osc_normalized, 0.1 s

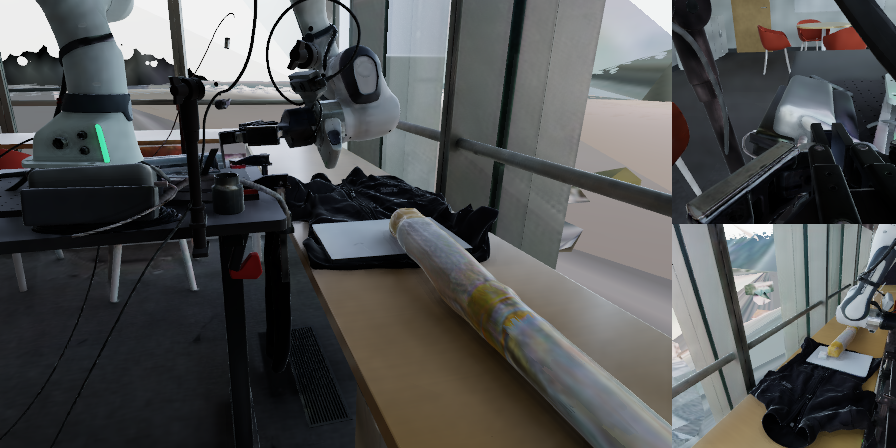R 246 -207 243, -99 -14 -9, -14 99 -2, 10. Camera 243 -1041 357, 23 92 -32, 97 -24 1

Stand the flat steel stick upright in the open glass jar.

[0.000, 0.000, 0.000, 0.003, -0.002, 0.005, 1.00]
